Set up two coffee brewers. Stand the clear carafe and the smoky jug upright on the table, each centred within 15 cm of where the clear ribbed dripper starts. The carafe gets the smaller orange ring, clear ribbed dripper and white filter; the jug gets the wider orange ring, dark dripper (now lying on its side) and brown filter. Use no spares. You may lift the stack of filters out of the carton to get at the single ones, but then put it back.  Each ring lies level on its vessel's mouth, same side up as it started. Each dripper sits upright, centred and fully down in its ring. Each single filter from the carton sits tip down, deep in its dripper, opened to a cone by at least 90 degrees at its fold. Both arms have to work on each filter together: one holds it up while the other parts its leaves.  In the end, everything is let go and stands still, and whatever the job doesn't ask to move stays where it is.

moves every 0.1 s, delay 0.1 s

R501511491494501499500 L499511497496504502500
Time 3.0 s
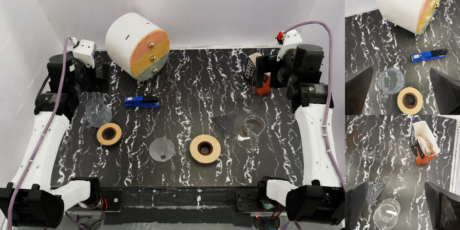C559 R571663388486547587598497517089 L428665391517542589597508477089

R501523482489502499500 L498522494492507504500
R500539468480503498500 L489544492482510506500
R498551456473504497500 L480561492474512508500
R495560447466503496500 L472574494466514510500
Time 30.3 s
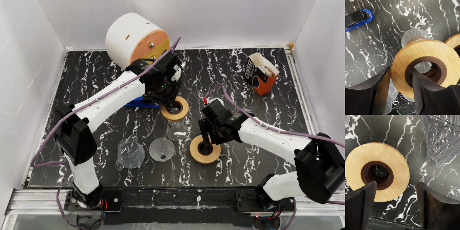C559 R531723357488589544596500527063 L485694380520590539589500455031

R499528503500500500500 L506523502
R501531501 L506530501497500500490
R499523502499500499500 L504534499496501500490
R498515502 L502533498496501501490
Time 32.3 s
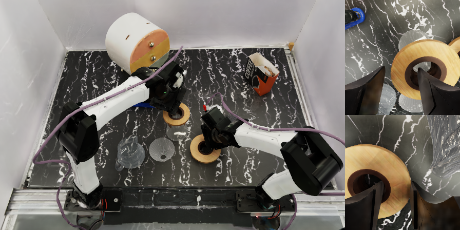C559 R532733357489589544596499527041 L487705380520591536589498455051

hold
L498499500
L498499500
L497498498499499501500
L495496497498499502500
R504497495498500498490 L495490496
R508494490495500497490 L496483497
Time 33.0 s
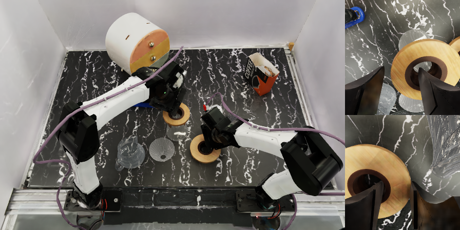C559 R531733357488589544596499527041 L486705380520591536589499455052

R509478487496500497490 L498474500500501501500
R509463483497500499490 L498468502
R502443479502500504490 L488469501501502500500
R495429477507500509490 L479472498501503500500
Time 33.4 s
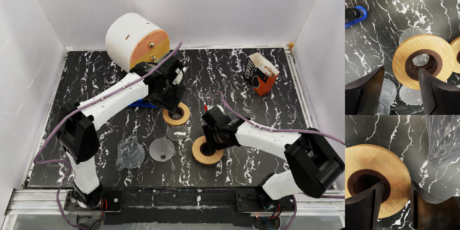C559 R534730354491591541596497527041 L486699380520591536589498455052

R481429472509498512490 L461475495500503501500
R472437468509496512490 L449469493502503500500
R459453470505495508490 L438467489503504499500
R450463476502494505490 L432470485503505499500
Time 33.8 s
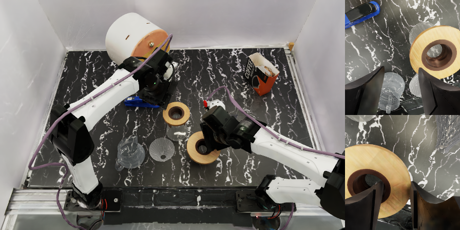C559 R525709347477584550594505534041 L476694381519591536589499455052

R442472489500496501490 L430475485503505499500
R438478498499497499490 L430480486503506499500
R437484506498498497490 L432483488506507498500
R437486510497498496490 L434484490508507497500
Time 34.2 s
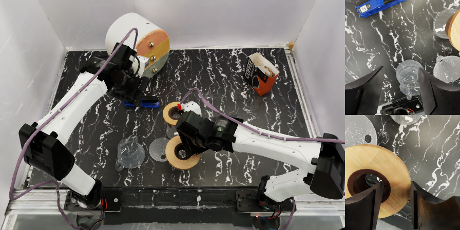C559 R505703342473584546590504544041 L453687379520589540590500457052

R437488513497498495490 L434487490512506495491
R437489515496497495490 L436488493515505494491
R439492515496497495490 L438494492517503494483
R441494514496497495490 L443497494518501495489
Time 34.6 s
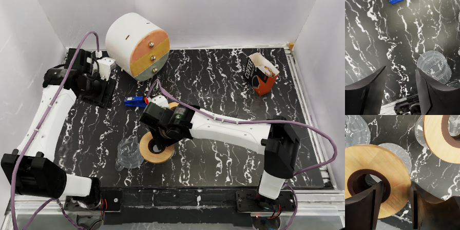C559 R483702349477587543588500547041 L429685376521585548592499462042

R445497510497496496490 L459499497516502496488
R448498507497495497490 L472497500514503497495
R464498503497496498490 L490494505511506498500
R477496500497496499490 L500493506508507498500
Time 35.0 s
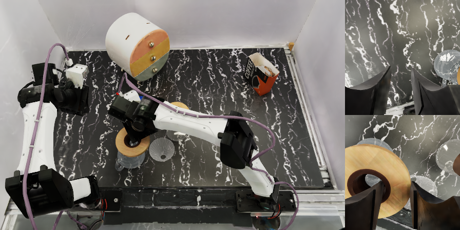C559 R461705355478588542587499549041 L413687373520580557595499469029

R494493495497497499490 L505492506507506499500
R501489493498497500490 L505493504505505499500
R502488492498497501490 L504493504505504499500
R502488494498498501490 L504494503504503499500
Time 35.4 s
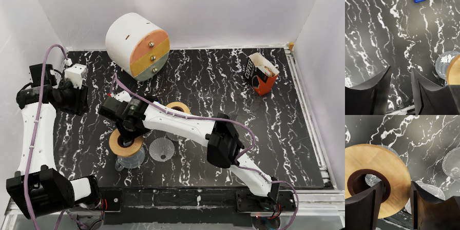C559 R457706356479589541587497550041 L413686374522578559594499466029

R502488494498498501490 L503494502504503499500
R502488494498498502490 L501496501503502500500
R500489495498498502490 L500497501
R500490496 L500500500
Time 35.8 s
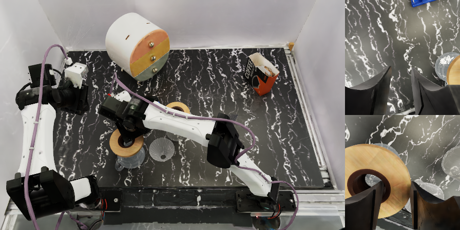C559 R458706355479589540586497551041 L414685374524575561593500463029

R500490497
R499490499
R500492500
R500492501
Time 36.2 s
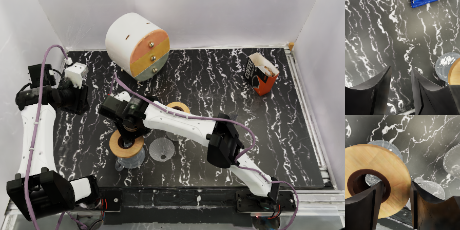C559 R458705354479590538586498552041 L414685374525575561593500462029

R500493500
R500494500
R500495500
hold
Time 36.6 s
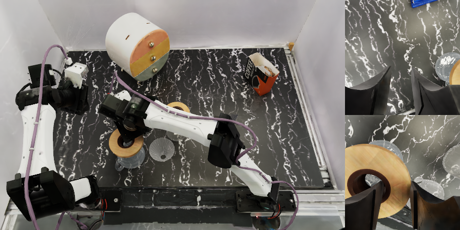C559 R458704354477590538586499552041 L414685374525575561593500462029

hold
R500504501
R500504501
R500504501
R499504500
R499504500
R499504501
R500504501
R500503501
R496506501501500501490
R492508503502500503490
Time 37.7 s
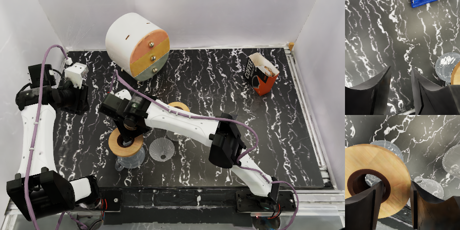C559 R458703354477589539586500552041 L414685374525575561593500462029

R494517502501500502490
R496521502
R498520501501501501490
R499515501
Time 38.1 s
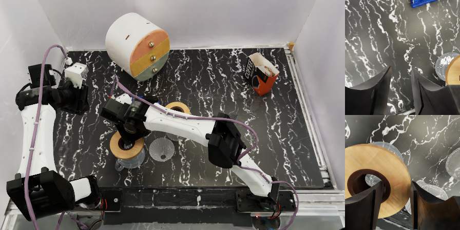C559 R458710354478590538585499552041 L414685374525575561593500462029

R497505502502501503490
R498502502
hold
hold
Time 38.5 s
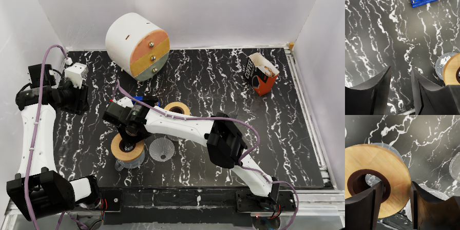C559 R457713354477589539585500552041 L414685374524575561593500463029

hold
hold
hold
hold
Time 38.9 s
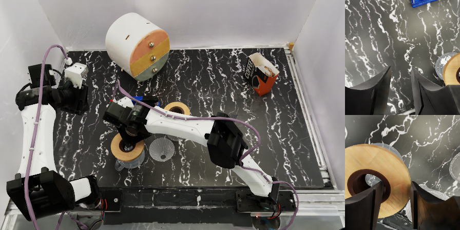C559 R457713354476589539585500552041 L414685374524575561593500463029

R501501501500500499522
R501501501500500499522
R501501501500500499521
hold
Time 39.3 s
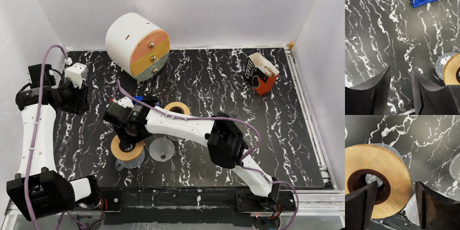C559 R457713355476589539586500552060 L414685374524575561593500463029

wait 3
R505498498499500497500
R509495497499500496500
R510484497500499495500
R511474498501498494500
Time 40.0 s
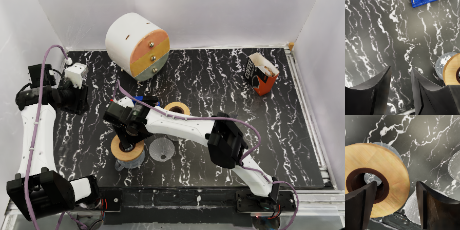C559 R458713354478589539586499552062 L414685374524575561593500463029

R511458496505495495500
R513451493508491494500
R519457482512485491500
R523457474516480490500
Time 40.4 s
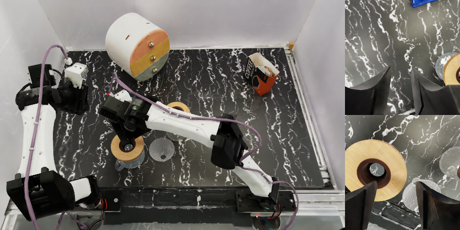C559 R458701354477587543584495555062 L414685374524575561593500463029

R525477467519476488486
R525497463520473487486
R522526468518475485475
R515546475516478485485
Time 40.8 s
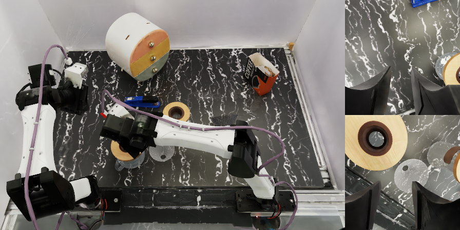C559 R466696341477584550567477571047 L414685374524575561593500463029

R508544486512484489484
R504533494509489493494
R498511502507494499495
R495499505505497502500
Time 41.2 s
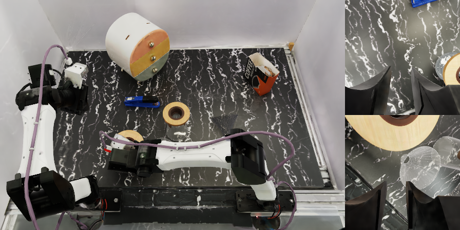C559 R471711333480582553548461578029 L414685374524575561593500463029

R497496504503498502500
R499497503
R501497502
R502497501
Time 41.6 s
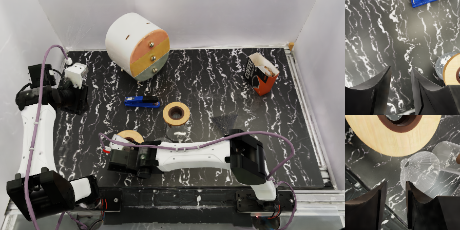C559 R469711334478581555548460578029 L414685374524575561593500463029

R502497501
R501497501
R500497501
hold
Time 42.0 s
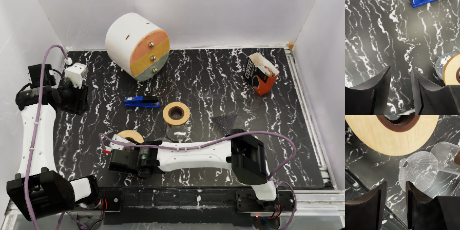C559 R469710334478580555547459578029 L414685374524575561593500463029

hold
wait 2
R498504502500500502500
R495506504501500503500
R498515507
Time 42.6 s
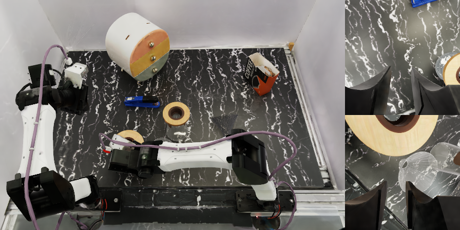C559 R469710334477580555547459578029 L414685374524575561593500463029

R501521511
R506526514500501501500
R508526516500502500500
R503517513
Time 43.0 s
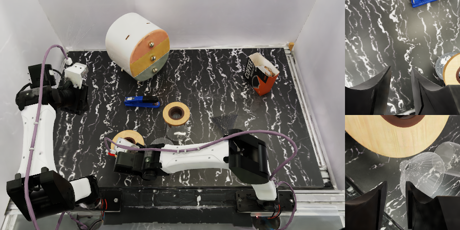C559 R472718336478580556546458578029 L414685374524575561593500463029

R500511509
R497505505
R497502504
R497500504
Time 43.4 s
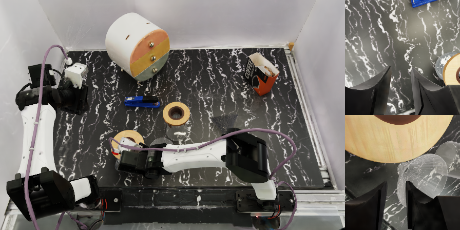C559 R473721338478580556547458578029 L414685374524575561593500463029

R499500504
R499501504
R500501503
R500501503499501500472
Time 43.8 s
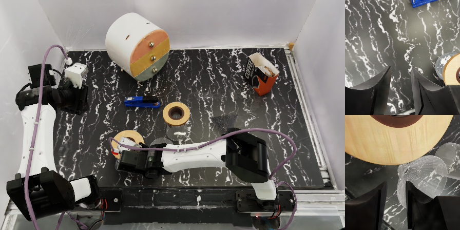C559 R473721338477579557547458577029 L414685374524575561593500463029

R500501501499500500472
R499501499499500500482
hold
hold
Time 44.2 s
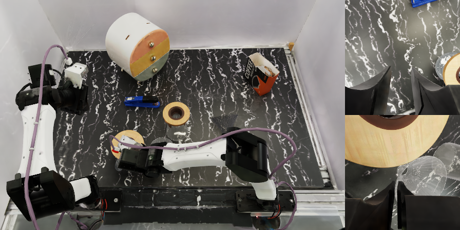C559 R473721339478579557548458577005 L414685374524575561593500463029

hold
R504497498499500497496
R509492497499500495496
R514476496499500495496
R517460494499500496496
R521439491
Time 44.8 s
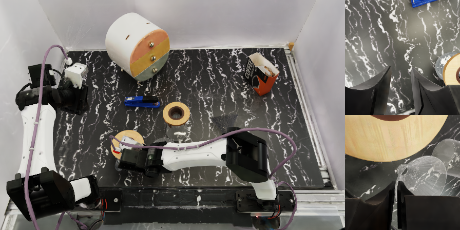C559 R475720338481581556546457578005 L414685374524575561593500463029

R525424488501500502496
R531419486502499502496
R537422486502499501496
R537428493501498500496
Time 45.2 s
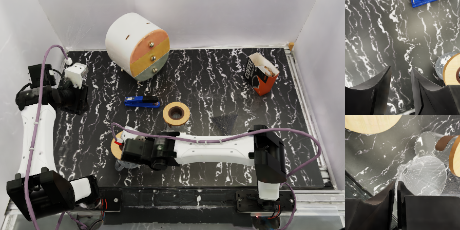C559 R480699337477580556548459578005 L414685374524575561593500463029

R535432501501497499496
R526442520501497499496
R518450536501497499496
R507471555500498497496
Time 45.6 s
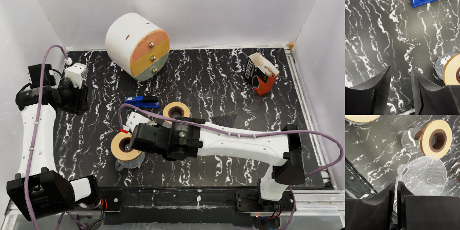C559 R487678338472578557548460578005 L414685374524575561593500463029

R497488563500498496496
R489509562499498493496
R483525557498497492496
R483526542498496494496
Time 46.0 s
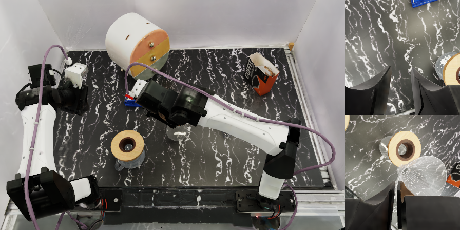C559 R490673358476578558551459576005 L414685374524575561593500463029

R485518530499496498496
R487505516500496501496
R487498509501497503496
R487497505501498503496
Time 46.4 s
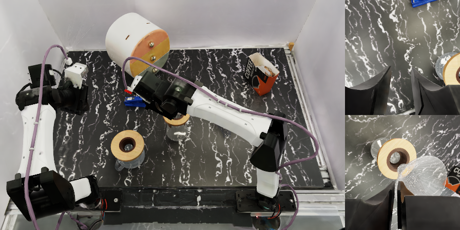C559 R489679366480581556548458577005 L414685374524575561593500463029

R488499504501498503496
R489501504
R490501504
R491501504
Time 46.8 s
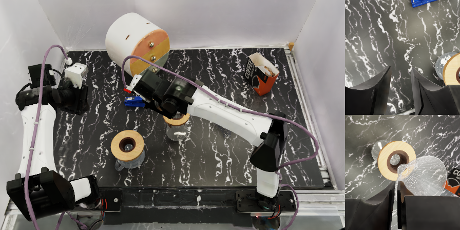C559 R488679367479580556548459578005 L414685374524575561593500463029

R494501503
R496499502
hold
hold
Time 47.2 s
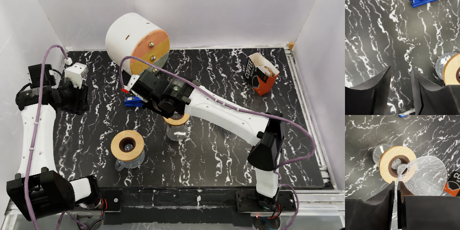C559 R486679368477580556547459578005 L414685374524575561593500463029

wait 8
R499502501
R498503501500500502496
R499508502
R500512502499500502496
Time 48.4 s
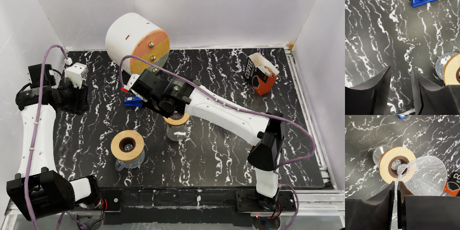C559 R485679368476579556548459578005 L414685374524575561593500463029

R504515501
R505511500
R504504499
R503497498
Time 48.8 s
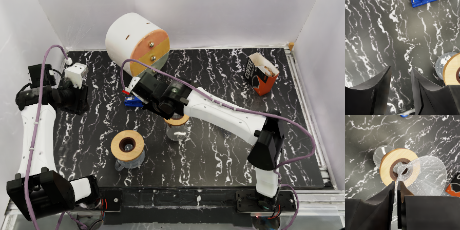C559 R486684369478581555548460578005 L414685374524575561593500463029

R502494498501500504496
R501494499501500504496
R502499499501500504496
R502502498501500503496
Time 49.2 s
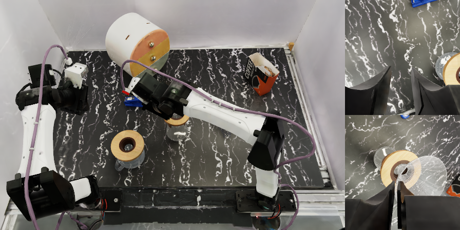C559 R485685369477580555548461578005 L414685374524575561593500463029

R504507498
R504510498
R505516498
R507521498
